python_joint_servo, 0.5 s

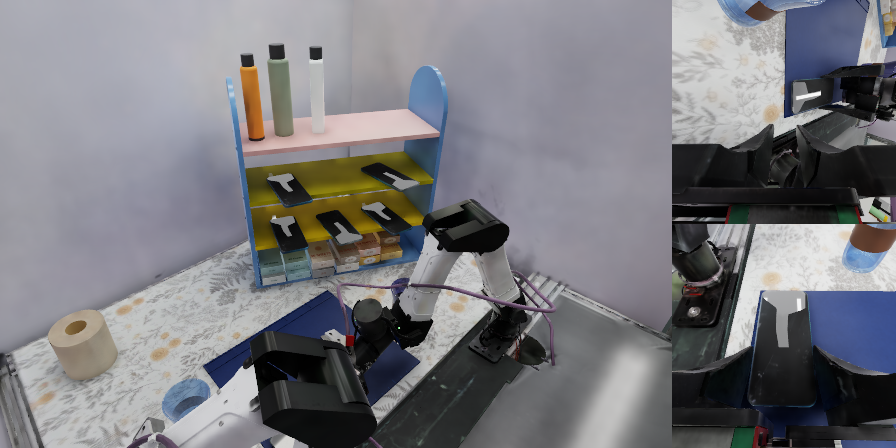R joints 64 118 43 59 -25 -5, 143 155 27, -1 97 -26, 100 0 -3, 74. L joints 63 79 45 -80 44 61, 133 353 91, 49 -58 -65, 0 -74 67, 28. Camera -201 457 750, 60 -59 -54, -70 -71 0
right.servo_j([1.119, 2.054, 0.749, 1.031, -0.444, -0.080])
right.gripper.move(0.074)
left.servo_j([1.095, 1.380, 0.787, -1.395, 0.773, 1.069])
left.gripper.move(0.028)

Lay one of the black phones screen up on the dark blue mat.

right.servo_j([1.121, 2.047, 0.754, 1.046, -0.438, -0.092])
right.gripper.move(0.050)
left.servo_j([1.099, 1.380, 0.783, -1.415, 0.786, 1.071])
left.gripper.move(0.027)
